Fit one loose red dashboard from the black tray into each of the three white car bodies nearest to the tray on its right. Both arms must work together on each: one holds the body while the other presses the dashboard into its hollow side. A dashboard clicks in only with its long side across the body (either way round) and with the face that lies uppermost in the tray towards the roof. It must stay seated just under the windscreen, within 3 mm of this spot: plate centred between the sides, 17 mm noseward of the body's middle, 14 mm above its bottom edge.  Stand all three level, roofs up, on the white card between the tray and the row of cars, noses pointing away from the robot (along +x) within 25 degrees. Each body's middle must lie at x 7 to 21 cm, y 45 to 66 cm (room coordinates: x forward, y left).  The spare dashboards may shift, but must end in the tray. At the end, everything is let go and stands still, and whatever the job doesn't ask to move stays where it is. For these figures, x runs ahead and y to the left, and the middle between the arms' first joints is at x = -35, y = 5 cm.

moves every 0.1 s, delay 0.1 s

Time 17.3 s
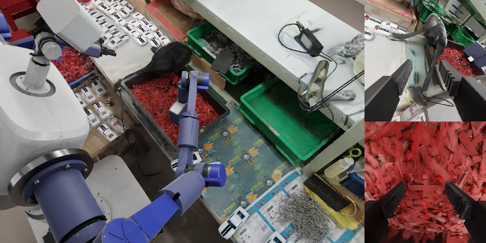C559 R502748400499600501555500583054e507686313 L422713470587547512535457417037e277692435

R500500500500500499478 L506493494
R500500500500500500488 L507491493497501499500
R500500500500500500495 L507491492495503499500
R500495500500500500495 L506492492494504499500
R500489500500500500495 L506492493494503499500
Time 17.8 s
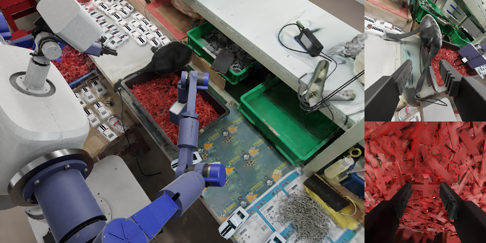C559 R502748400499600501555500583037e507686313 L425709467588547507532453418037e279693438

R500487500500500500505 L506492493495503499500
R500487501 L507491493495504499500
R500487500 L507491493494504500500
R500487500 L507491493494503500500
R498488502505503506500 L507491493495503499500
